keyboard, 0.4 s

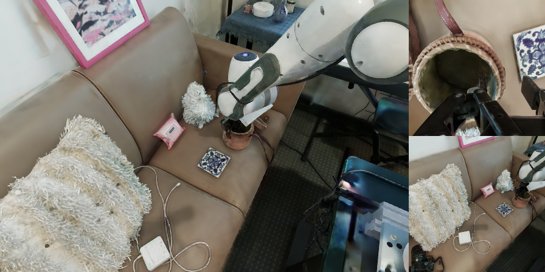R 119 729 578, 0 100 -1, -76 -1 -65, 48. Camera 862, 0 80 60, 100 0 0

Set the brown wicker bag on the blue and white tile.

> a1 f18
